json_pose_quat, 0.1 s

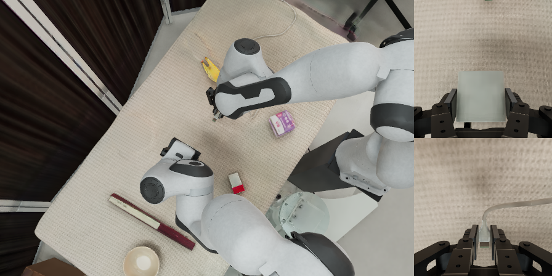R 477 -92 82, -1 36 -93, -100 -1 1, 13. L 475 92 100, 5 -43 -90, -100 -7 -2, 47. Camera 329 187 1279, 11 -15 -98, -82 -58 0
{"right": {"position": [0.477, -0.092, 0.082], "rotation": [0.124, -0.700, 0.691, 0.132], "gripper": 0.013}, "left": {"position": [0.475, 0.092, 0.100], "rotation": [0.144, 0.713, -0.665, 0.170], "gripper": 0.047}}

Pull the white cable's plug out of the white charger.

{"right": {"position": [0.474, -0.092, 0.090], "rotation": [0.124, -0.704, 0.688, 0.128], "gripper": 0.000}, "left": {"position": [0.466, 0.081, 0.089], "rotation": [0.148, 0.711, -0.670, 0.157], "gripper": 0.007}}
